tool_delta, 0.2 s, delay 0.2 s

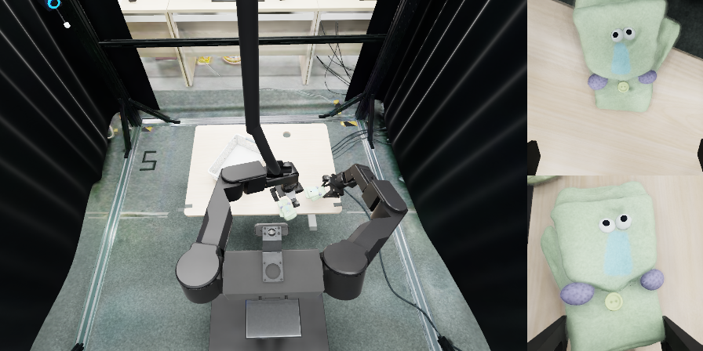R 308 1217 647, -61 80 -1, -1 1 100, 57. L 110 1191 608, -2 100 3, -92 0 -39, 99. Camera 1279, 0 85 52, 100 0 0

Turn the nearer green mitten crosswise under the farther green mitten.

R500500500500500500483 L516504527501474503499
